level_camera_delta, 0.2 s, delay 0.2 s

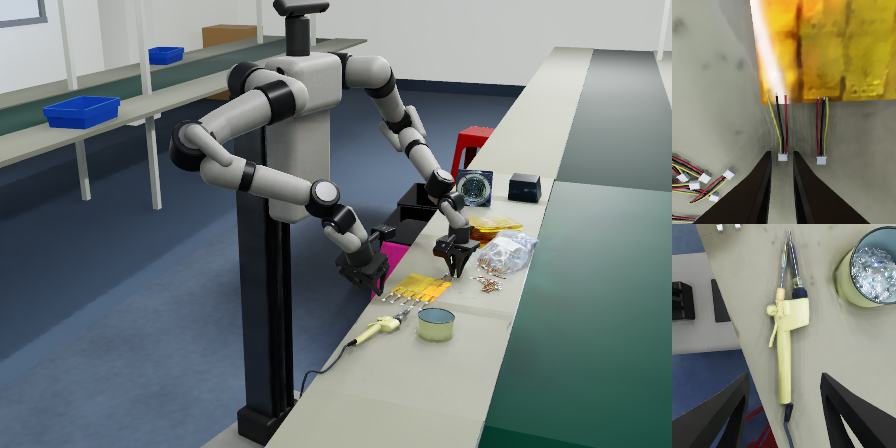R 76 694 1489, 26 91 32, 77 1 -64, 49. L 323 804 1819, -2 100 -5, -82 1 57, 15. Base. Camera 818, 0 34 94, 100 0 0

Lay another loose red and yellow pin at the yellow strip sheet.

R500500500500500500501 L498498499500501501499 B500500500
